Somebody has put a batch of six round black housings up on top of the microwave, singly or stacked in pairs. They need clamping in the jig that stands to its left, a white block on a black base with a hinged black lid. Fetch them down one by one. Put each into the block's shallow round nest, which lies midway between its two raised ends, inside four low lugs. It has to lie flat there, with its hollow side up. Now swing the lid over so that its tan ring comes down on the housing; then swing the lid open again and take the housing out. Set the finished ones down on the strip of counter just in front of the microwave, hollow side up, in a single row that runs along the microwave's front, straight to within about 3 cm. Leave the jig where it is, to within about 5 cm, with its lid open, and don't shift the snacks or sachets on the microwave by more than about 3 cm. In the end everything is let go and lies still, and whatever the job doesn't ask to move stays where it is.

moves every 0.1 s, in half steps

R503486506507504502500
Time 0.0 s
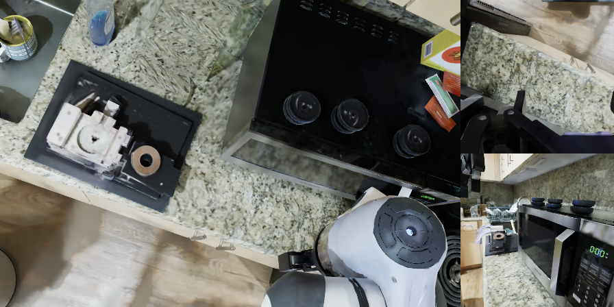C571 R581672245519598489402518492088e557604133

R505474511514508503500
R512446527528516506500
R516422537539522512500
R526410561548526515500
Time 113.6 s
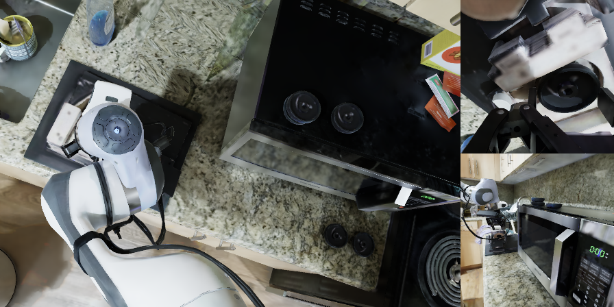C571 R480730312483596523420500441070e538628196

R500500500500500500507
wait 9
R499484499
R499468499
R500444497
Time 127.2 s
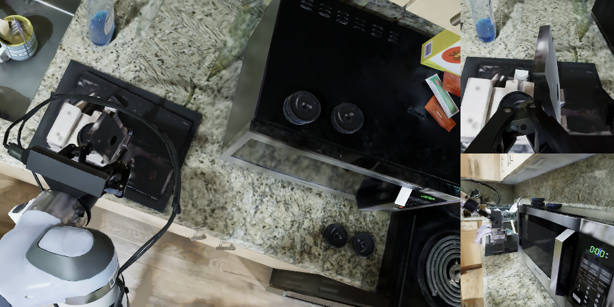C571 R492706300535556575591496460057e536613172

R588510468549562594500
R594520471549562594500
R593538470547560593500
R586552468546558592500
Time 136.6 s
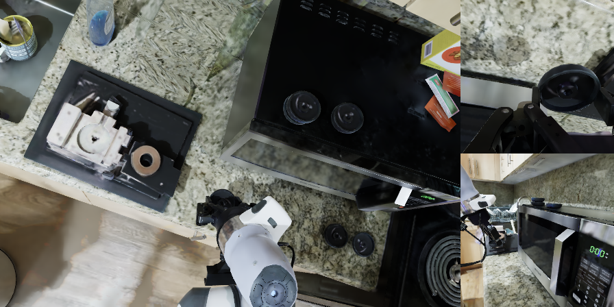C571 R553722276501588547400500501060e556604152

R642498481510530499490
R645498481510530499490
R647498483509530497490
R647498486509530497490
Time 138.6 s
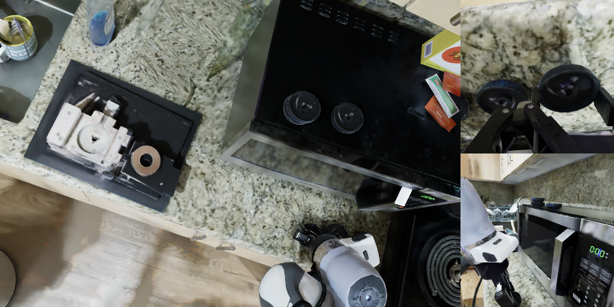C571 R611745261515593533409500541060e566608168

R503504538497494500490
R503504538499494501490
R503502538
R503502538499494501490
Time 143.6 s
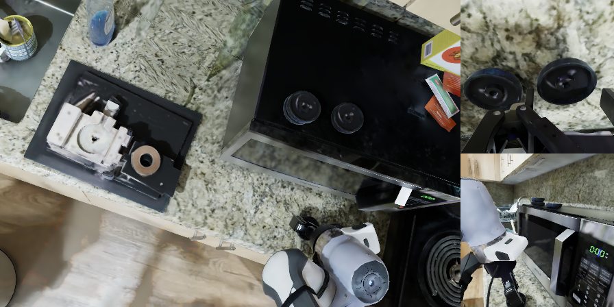C571 R612745265513594532408500539071e566609170

R494414473
R481382471
R471362472
R454342481499498499500
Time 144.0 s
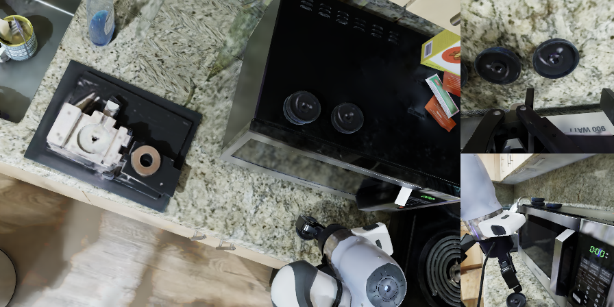C571 R609729265513594532407500538071e563605156

R445332486499496499500
R438326493499494499500
R439326500499494499500
R443326504497496497500
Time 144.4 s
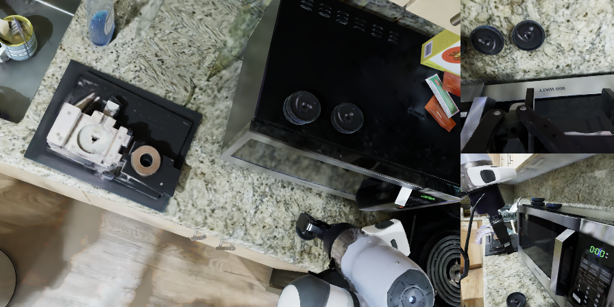C571 R598704265510594533406498534071e559603138

R449330507496496496500
R452332510497496494500
R454334513497496494500
R456336515496498493500
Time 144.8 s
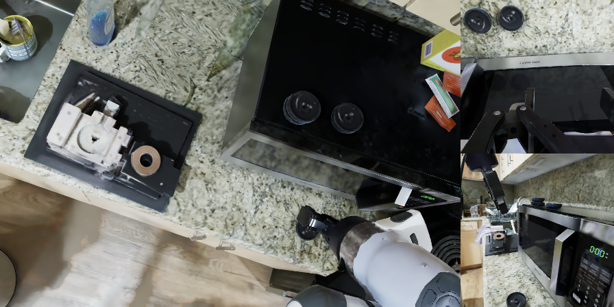C571 R588678266508594534405497530071e556604128

R457338519494498494500
R461358546494498494500
R464376573496498496500
R476426606496500496500
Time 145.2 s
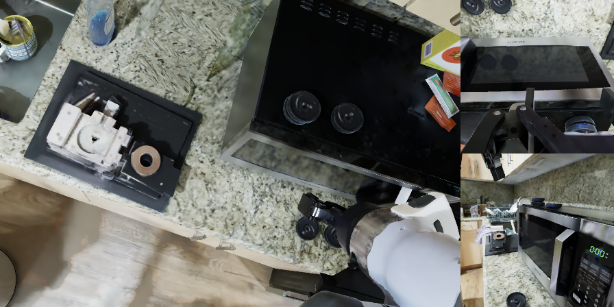C571 R579656270508593536403498526071e556604129

R489470633494502497500
R498510648492502497500
R505532653492502497500
R508538653493504498500
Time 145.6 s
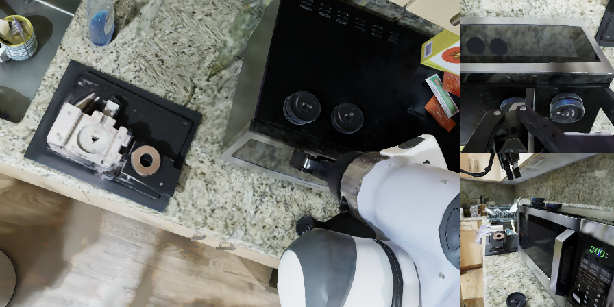C571 R576655287507594534403499524071e557604145

R509534652496504498500
R508526639
R507520626
R508514601
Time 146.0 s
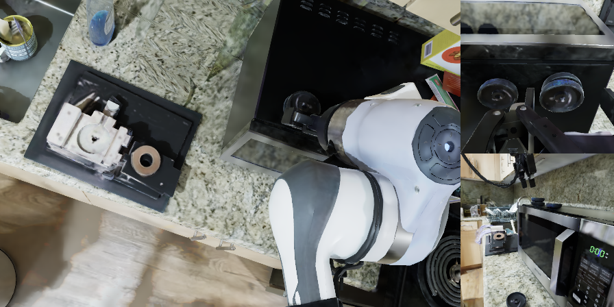C571 R575660304507594533403499524071e558606162

R510510579500504497500
R512504553
R512500533
R512500519
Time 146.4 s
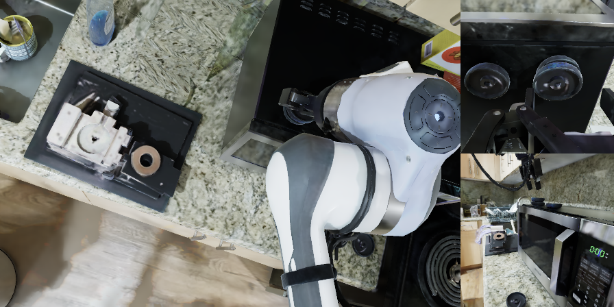C571 R575661311507594534403499523071e559608169

R512500513
R511502509
R511504506
R511504503
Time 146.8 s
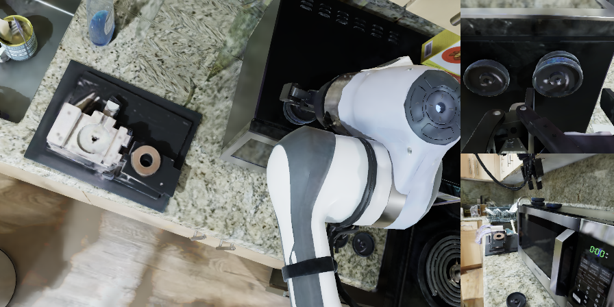C571 R575661312508594533403499525071e559609171

R508504500
R507502499
R506500497
R504498496
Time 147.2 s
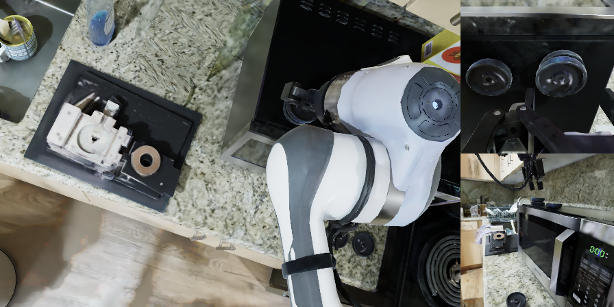C571 R576661313509594533403500525071e559609172

R502498496
hold
hold
hold
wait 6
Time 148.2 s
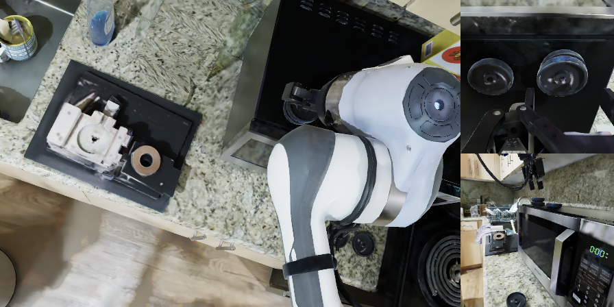C571 R576661313509594533403500525071e559609171

hold
hold
hold
R501514507500498500511
R503526514500498500511
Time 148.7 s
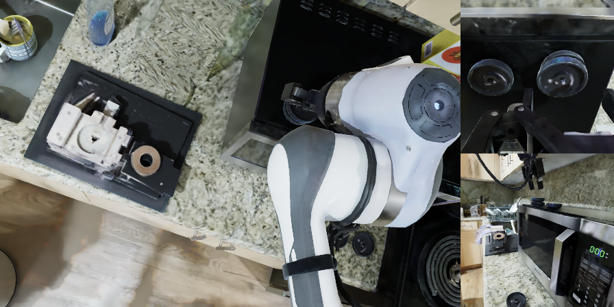C571 R576661312509594533403500525078e559609172

R504536521500498500508
R506542530
R506540533
R506536533
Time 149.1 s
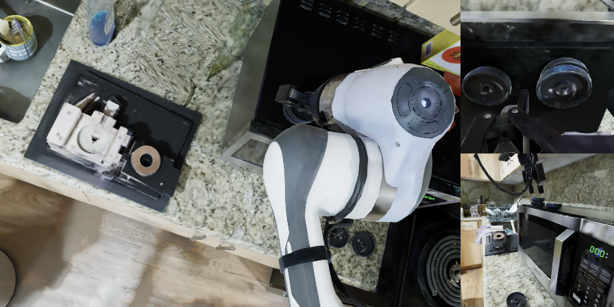C571 R576666313509595531403501525082e559610173

R506530527
R507524524
R507520521
R505516520
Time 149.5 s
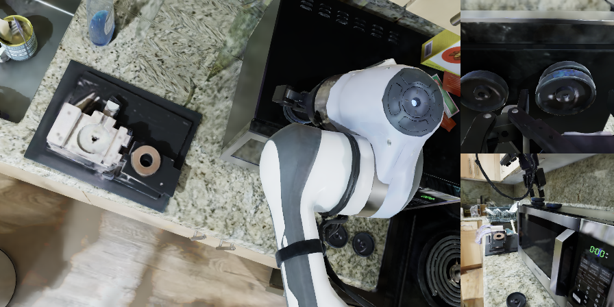C571 R576670314509595531403501525082e559610174

R507512519
R507508519
R507506519
R507506519
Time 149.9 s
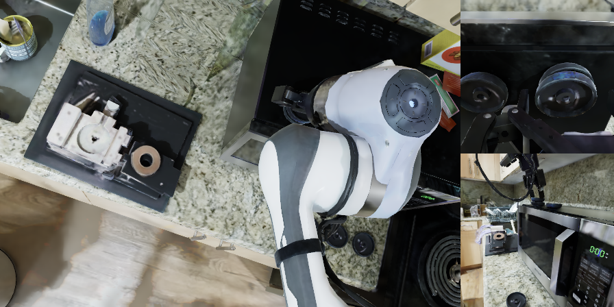C571 R576670315509595531403501525082e559611174

R507506519
R507506516
R504504510
R501502507
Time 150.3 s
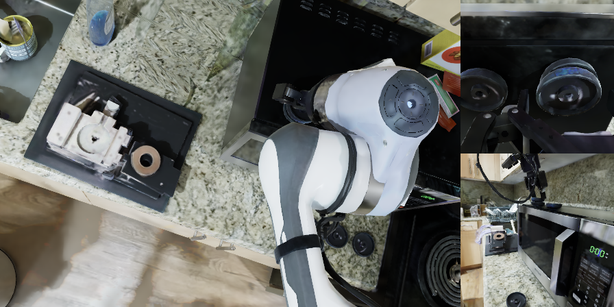C571 R577671316509594533403501525082e560611175

hold
hold
R499496501
hold
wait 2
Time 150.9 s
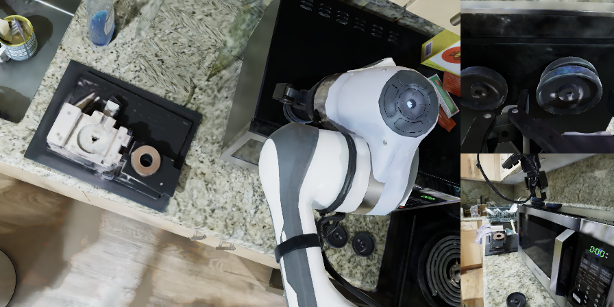C571 R577671317509594533403501525082e560611175

hold
hold
hold
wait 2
R499502499499500501460
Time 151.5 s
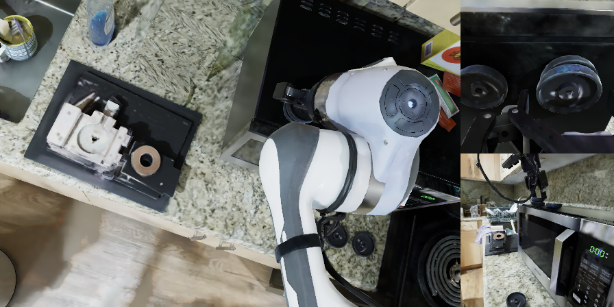C571 R577671317509594533403501525081e560611175

R499502499499500501460
R499502499499500501460
R499500499499500501460
R499500499499500501460
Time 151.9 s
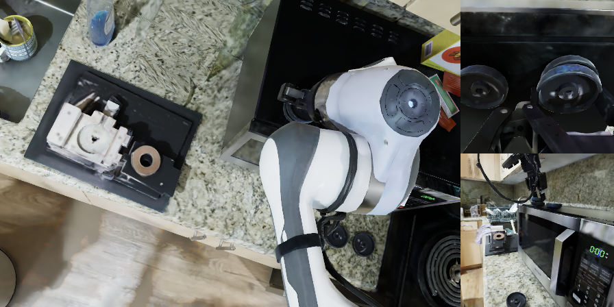C571 R577671317509594533403501525062e560611175

R499500499499500501460
R499500499500500500460
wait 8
R497484494
R496468490
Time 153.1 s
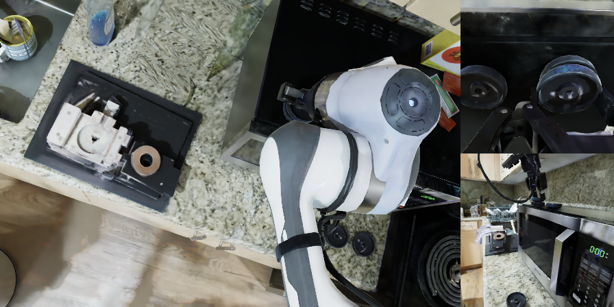C571 R577671317509594533403500525062e560611175

R495440483
R495418474
R457420467500492500490
R420432460500484500490
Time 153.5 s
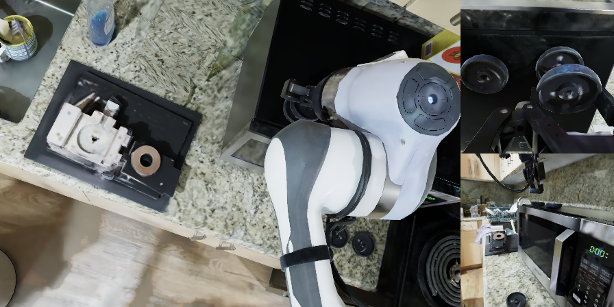C571 R574661314508594533403500523062e559610173

R374460458500472500490
R344480456499466501490
R331500451499462501490
R331510448497460500490
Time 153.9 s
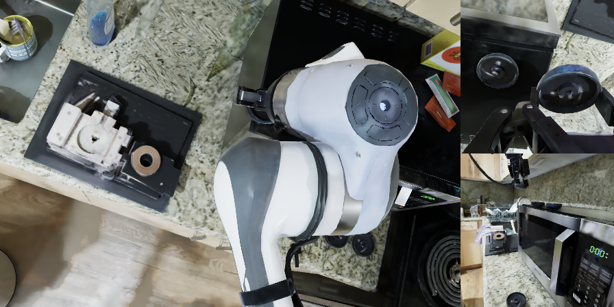C571 R550657310502594534400500505062e555608168

R340528454500460500490
R347540461500460500490
R360562476503462500490
R370580489504462502490
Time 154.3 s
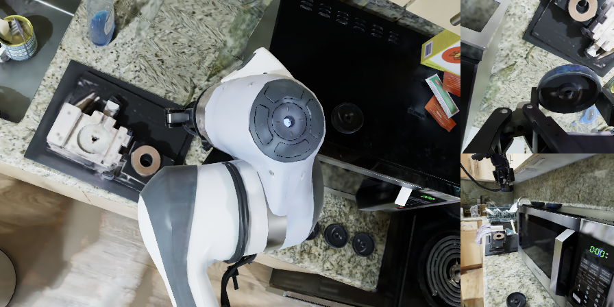C571 R524663305495595532401500483062e552607166

R384600500504464502490
R394612510506466503490
R402620519506468503490
R403624523506470503490
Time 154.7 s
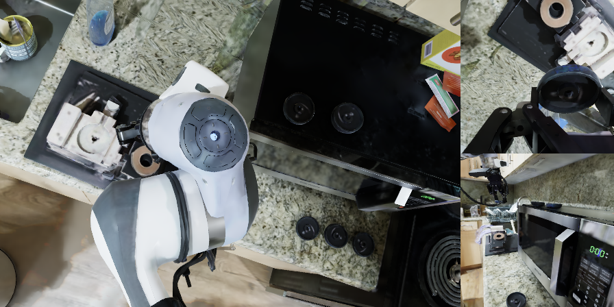C571 R507680305488594531406500466062e549609170

R403624523506470503490
R400622523506470503490
R400618523506470503490
R400616526506470503490
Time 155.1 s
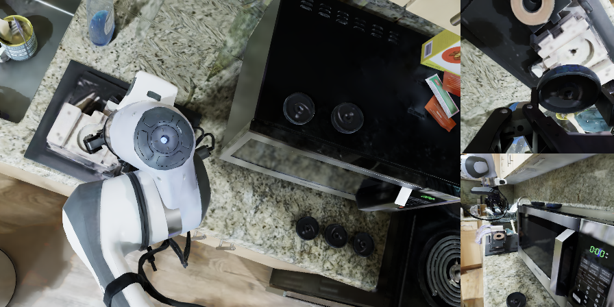C571 R492699307483594530413499451062e546614179

R416608525504474502490
R430602525504478502490
R450584526503486500490
R467572526503490497490
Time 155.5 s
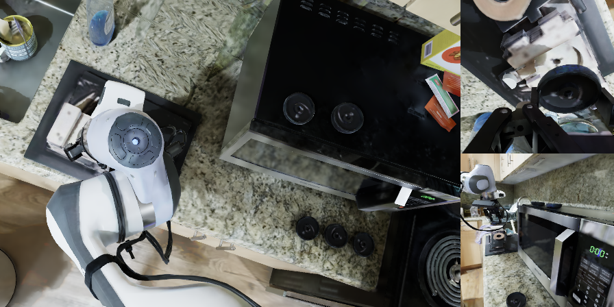C571 R482715308479594526418498442062e543619187

R480556525503494497490
R488546522504496496490
R492538521504498496490
R495532518504500496490
